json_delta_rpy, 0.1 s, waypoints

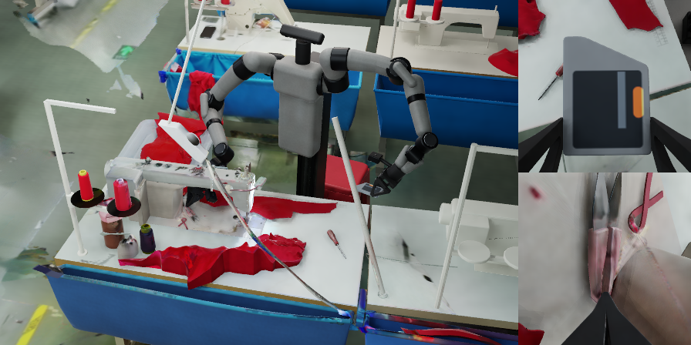R 493 -208 20, 58 -24 -77, 71 -31 63, 0. L 226 457 193, 18 -52 -83, -98 -8 -16, 68. Camera 2014 1104 1600, -68 -44 -58, -54 84 0

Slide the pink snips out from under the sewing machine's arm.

{"right": {"position": {"x": -21.1, "y": -7.7, "z": -8.8}, "rotation": {"roll": 0.9, "pitch": 2.2, "yaw": -9.4}}, "left": {"position": {"x": -0.3, "y": -0.1, "z": -0.4}, "rotation": {"roll": 0.1, "pitch": -0.2, "yaw": 0.1}, "grip": 0.30}}
